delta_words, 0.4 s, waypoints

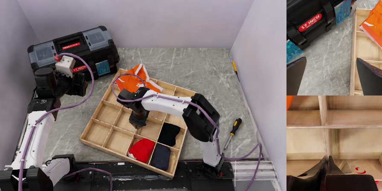R -6 905 382, 4 99 14, 94 1 -35, 3. L -273 725 511, 24 42 87, 96 0 -27, 89. Camera 949, 2 85 52, 100 -2 0

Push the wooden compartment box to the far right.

R right 107 up 11 away 145 tipaway 1 ccw 1 tipright 1 close 3 L tipaway 0
